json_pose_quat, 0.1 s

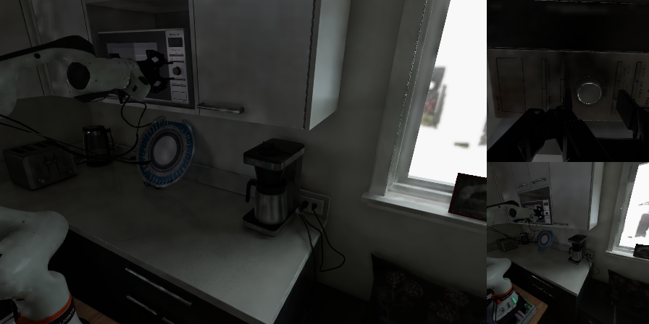R 557 0 652, 100 0 -1, 1 -1 100, 49. Camera -237 -726 712, 82 44 -37, 47 -88 0
{"arm": {"position": [0.557, 0.000, 0.652], "rotation": [0.495, 0.503, 0.500, 0.502], "gripper": 0.049}}

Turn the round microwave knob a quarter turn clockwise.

{"arm": {"position": [0.555, -0.002, 0.648], "rotation": [0.509, 0.504, 0.494, 0.493], "gripper": 0.050}}
